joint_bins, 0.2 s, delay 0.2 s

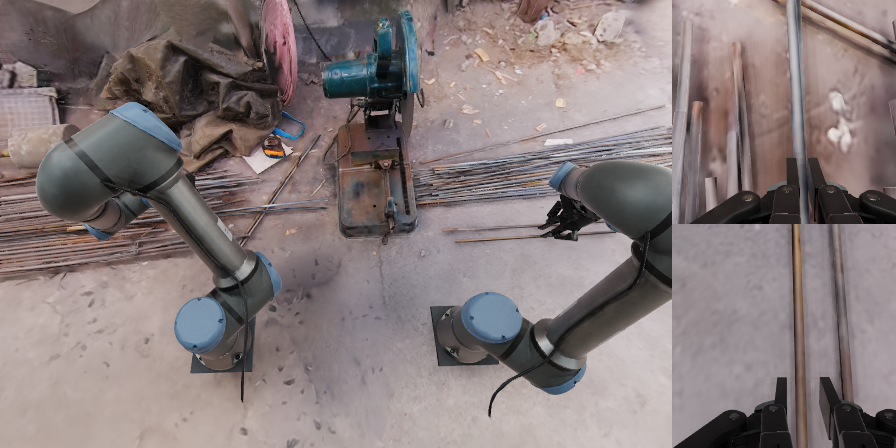R joints -129 -111 -118 -57 108 -132, 311 -645 126, 0 40 -92, 100 0 0, 24. L joints -45 -121 -121 -48 68 134, 456 458 45, 4 -50 -87, -100 -7 0, 9. Camera -196 35 1200, 46 -2 -89, -3 -100 1

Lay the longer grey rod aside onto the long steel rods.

128 128 128 128 128 128 70 128 144 132 108 129 127 1
